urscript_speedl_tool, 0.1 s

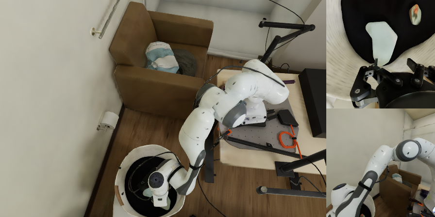R 4 1292 110, 9 99 -7, 68 -1 73, 89. Camera 1191, 0 89 46, 100 0 0

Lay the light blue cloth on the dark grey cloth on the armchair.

speedl(in_tool([-0.007, -0.007, 0.002, -0.01, -0.03, -0.03]), a=5)
rq_move(0)
